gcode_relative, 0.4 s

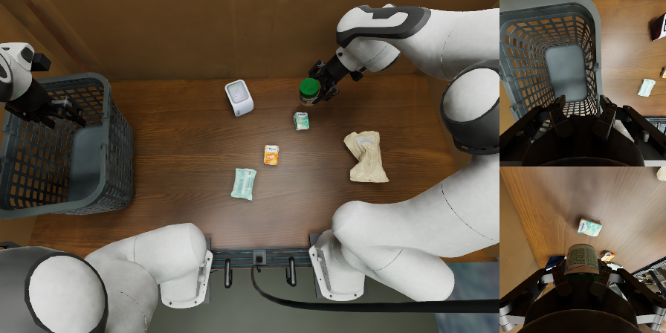R 545 -205 168, -15 55 -82, -97 -26 0, 64. L 339 503 355, -1 0 -100, 0 -100 0, 72. Camera 7 38 907, 33 -1 -94, -4 -100 0

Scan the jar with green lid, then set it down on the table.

T1 G91 G1 X-21.6 Y-80.7 Z-60.2 A7.8 B2.0 C-0.1 S50.0
T2 G91 G1 X0.0 Y0.0 Z0.0 A0.0 B0.0 C0.0 S71.5
